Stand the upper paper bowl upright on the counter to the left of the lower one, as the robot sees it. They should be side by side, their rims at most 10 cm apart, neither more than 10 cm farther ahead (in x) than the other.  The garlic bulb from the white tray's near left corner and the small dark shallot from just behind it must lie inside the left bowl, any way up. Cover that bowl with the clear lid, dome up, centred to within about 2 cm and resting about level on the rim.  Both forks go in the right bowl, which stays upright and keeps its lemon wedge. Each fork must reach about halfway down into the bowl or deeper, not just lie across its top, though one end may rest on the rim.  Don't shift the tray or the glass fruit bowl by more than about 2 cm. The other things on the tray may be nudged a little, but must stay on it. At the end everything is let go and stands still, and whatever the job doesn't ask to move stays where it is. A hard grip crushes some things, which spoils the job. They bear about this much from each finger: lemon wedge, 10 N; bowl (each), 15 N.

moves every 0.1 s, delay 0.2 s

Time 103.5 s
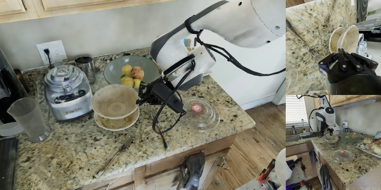C544 R496653395434575509427433514008e590527328

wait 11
R488501492
R477501482
R475501481
R469501476
R466501475
R462501473
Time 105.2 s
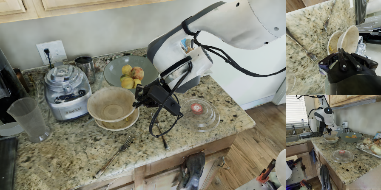C544 R491653390433574507427433514008e589527328

R459502472
R458503472
R459504473
R459504473
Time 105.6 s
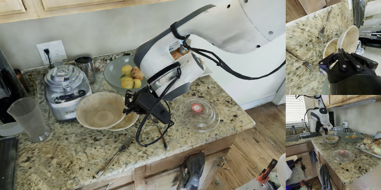C544 R481652381433574508427433515008e585528328

R459505473
R460505474
R460508474
R461510474502501498500
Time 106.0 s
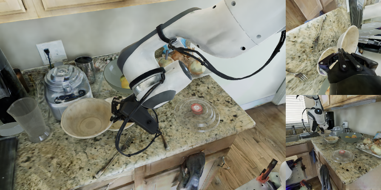C544 R470651370433573508428432515008e580530328

R462511474502501497500
R464519475502501497500
R466526476502500497500
R477525485502500497500
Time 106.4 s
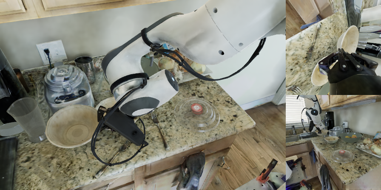C544 R459652361432573508429432516008e571533326

R484531491502500497500
R489533497502500497500
R491534499
R492527498
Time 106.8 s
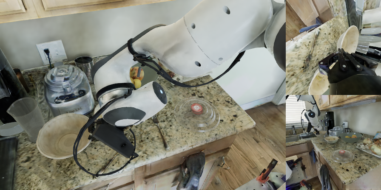C544 R453658355433574509428433516008e563536323

R492524497
R493520497
R494519497
R495518497
